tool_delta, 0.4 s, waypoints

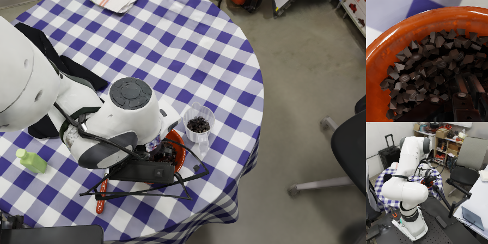R -91 793 273, 0 100 -1, -100 0 8, 6. Camera 822, 0 90 44, 100 0 0

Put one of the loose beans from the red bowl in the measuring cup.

R500499477500500500494
